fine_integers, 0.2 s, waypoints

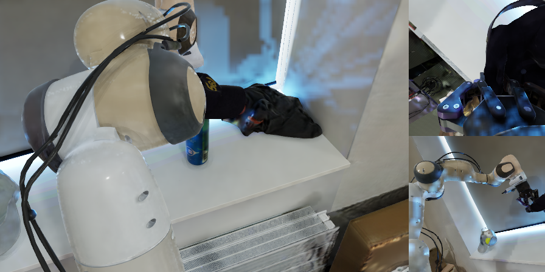R 649 -149 257, -2 0 -100, 82 -57 -1, 37. Camera -185 1 907, 73 -19 -66, -25 -97 0
64850,-14858,25664,-27830,-14459,320,3739

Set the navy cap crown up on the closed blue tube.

65340,-15296,24379,-27896,-14509,565,12
